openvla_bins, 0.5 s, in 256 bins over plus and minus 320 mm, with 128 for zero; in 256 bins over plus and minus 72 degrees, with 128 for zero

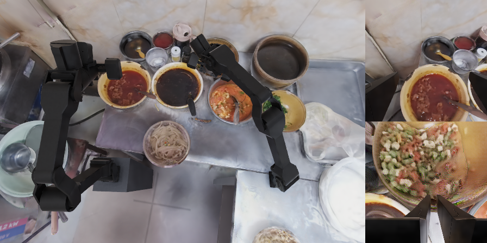R 117 -229 892, 7 -14 99, 93 37 -2, 6. L -280 -202 682, 3 -57 82, 100 3 -2, 86. Camera 883, 1 -29 -96

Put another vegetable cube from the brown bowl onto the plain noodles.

88 175 114 119 116 58 11 128 128 128 128 128 128 255
